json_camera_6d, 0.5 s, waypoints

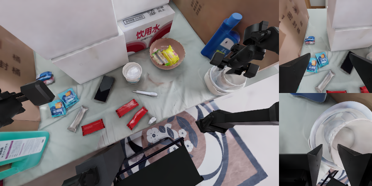R 454 -118 555, 17 22 96, 86 45 -25, 33. L -354 -8 326, -27 -47 84, 94 -33 12, 86. Camera 594, 0 -32 -95
{"right": {"position": [0.454, -0.118, 0.555], "rotation": [0.484, -0.868, 0.112, 0.859, 0.446, -0.251], "gripper": 0.033}, "left": {"position": [-0.354, -0.008, 0.326], "rotation": [-0.226, -0.817, -0.531, 0.935, -0.334, 0.116], "gripper": 0.086}}

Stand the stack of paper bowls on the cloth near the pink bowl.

{"right": {"position": [0.452, -0.118, 0.563], "rotation": [0.485, -0.867, 0.111, 0.858, 0.448, -0.251], "gripper": 0.016}, "left": {"position": [-0.354, -0.008, 0.325], "rotation": [-0.226, -0.816, -0.532, 0.936, -0.334, 0.115], "gripper": 0.086}}
